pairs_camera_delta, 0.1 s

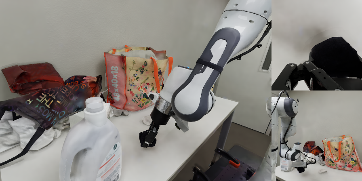R 48 216 613, -37 86 35, -25 27 -93, 69. Camera 450, 6 -94 -32

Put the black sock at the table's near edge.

position x=+14 y=+18 z=+4 rotation rx=+1.6 ry=-0.6 rz=-0.7 grip=-39
